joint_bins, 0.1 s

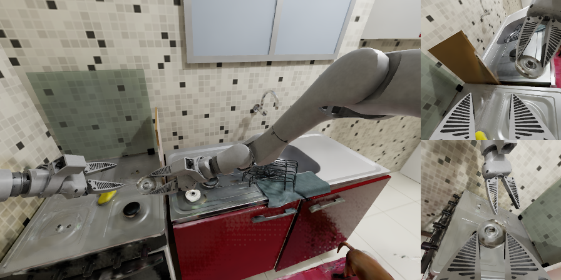R joints 59 -3 -158 -86 69 43 -5, 498 235 171, 9 90 -43, 82 17 54, 53. L joints 76 44 -39 -119 -5 17 -62, 520 374 190, 72 -43 -54, -68 -55 -48, 78. Base. Camera 48 25 616, 87 1 -50, 1 -100 0

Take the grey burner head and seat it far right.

128 128 128 128 128 128 128 87 134 138 128 130 122 113 125 166 128 128 128
